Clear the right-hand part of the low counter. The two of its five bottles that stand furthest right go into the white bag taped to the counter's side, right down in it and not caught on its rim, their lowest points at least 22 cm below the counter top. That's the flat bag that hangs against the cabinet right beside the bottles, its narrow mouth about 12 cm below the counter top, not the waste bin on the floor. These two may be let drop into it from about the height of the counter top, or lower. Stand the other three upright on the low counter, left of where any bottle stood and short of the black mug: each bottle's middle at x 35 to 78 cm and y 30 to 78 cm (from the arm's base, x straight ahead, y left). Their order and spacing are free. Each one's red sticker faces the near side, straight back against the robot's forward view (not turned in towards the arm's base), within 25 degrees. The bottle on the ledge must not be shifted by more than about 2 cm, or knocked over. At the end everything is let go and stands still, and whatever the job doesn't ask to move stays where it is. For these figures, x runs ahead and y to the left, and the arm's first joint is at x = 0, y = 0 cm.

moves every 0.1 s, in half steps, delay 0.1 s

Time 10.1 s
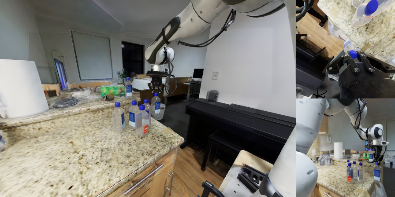C517 R517551425500600500402500520031e567451321

R496502504
R496502504
R496502504
R498502504
R498502504
R498502506
R498502504
R498500504
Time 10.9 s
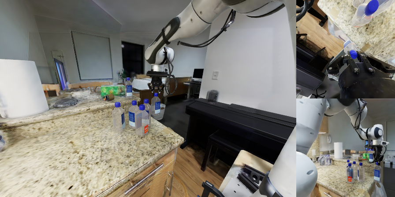C517 R517551425500600500402500519031e567451321

hold
hold
hold
hold
hold
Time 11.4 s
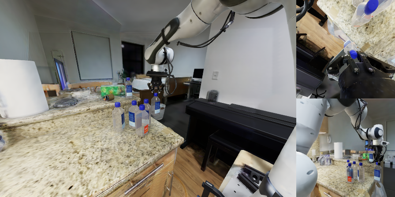C517 R516551425500600500402500519031e567452322

hold
R500520498
R500540498
R500584498
R502620498
R502640496
R504646496
R502632496
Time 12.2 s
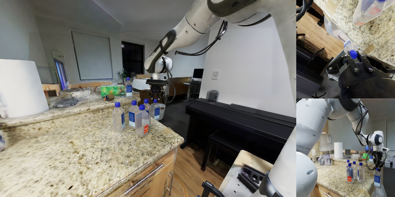C517 R516568426500600499402500519031e564456326

R502616496
R502594494
R502576494
R502546494
R502522494
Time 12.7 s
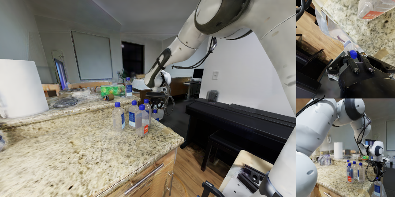C517 R516588426500600499402501519031e561463333

R502504494
R502496494
R502494494
R503496492
R503496492
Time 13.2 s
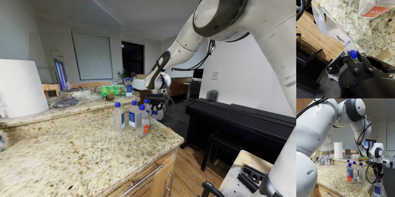C517 R516591426500600499402500519031e560464334

R503494492
R502494494
R502494496
hold
hold
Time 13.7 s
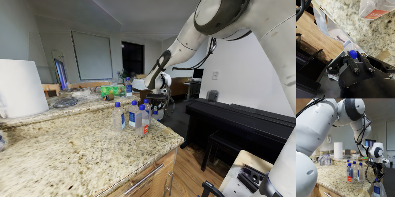C517 R517590425500600500402500519031e561463333

hold
hold
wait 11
R498502502500500500529
R498502502500500500529
R498482502500500500529
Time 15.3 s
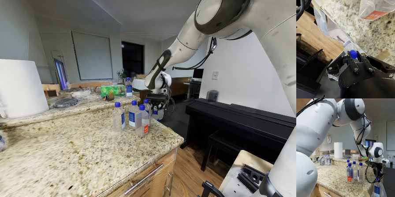C517 R517590425500600500402500519034e561463333

R500462502500500500522
R500414502500500500513
R502368496500500498505
R501326486
R502302476
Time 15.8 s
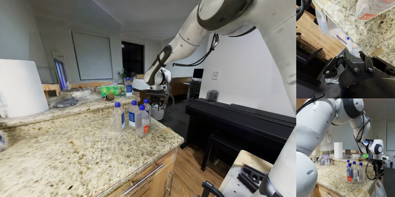C517 R515580427499600501402499519060e562460330

R497298458
R492304444
R480338421
R471370404498504496500
R456422377498506494500
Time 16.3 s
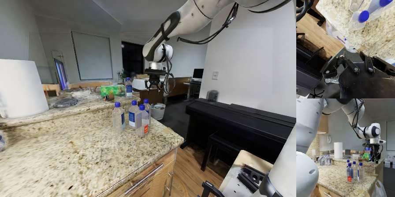C517 R511545420498600501401498517060e567449317

R449462355498506494500
R451500353498506494500
R459522361499506492500
R483536403502506494500
R502546442504506494500
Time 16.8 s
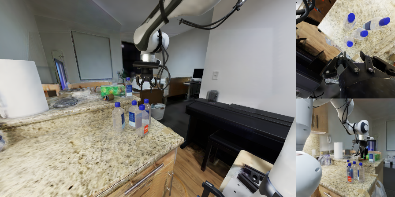C517 R497539397498600498401498517060e569443305

R516534475504506496500
R521520492506506496500
R518506499506504496500
R516498499506504496500
R516496499506504496500
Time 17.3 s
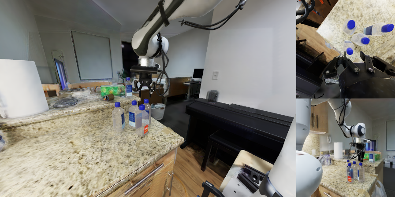C517 R496545391498600498401499517060e570443303

R516496499504504496500
R514496499504504496500
R510496499
R506498500
hold
